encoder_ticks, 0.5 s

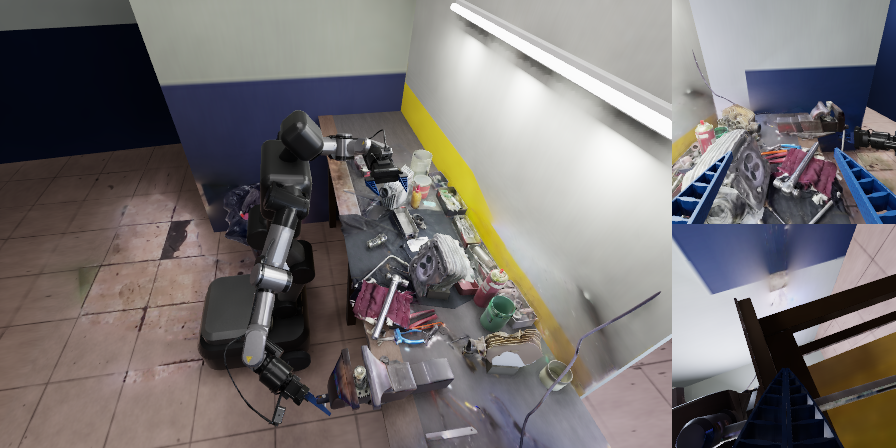R joints 19 -51 -79 -21 58 -59 91, 55 -838 -46, 75 -63 -23, -1 34 -94, 0. L joints -83 26 -39 -89 -76 -32 -64, 369 -260 312, 3 -100 0, -100 -3 -1, 100. Camera 36 -1163 1060, 10 71 -70, 99 -14 0
2266,1471,1148,1811,2703,1378,3086,0,1100,2345,1602,1030,1186,1689,1319,100

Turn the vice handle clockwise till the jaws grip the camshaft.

2274,1481,1133,1839,2699,1279,3062,0,1100,2345,1602,1030,1186,1689,1319,101
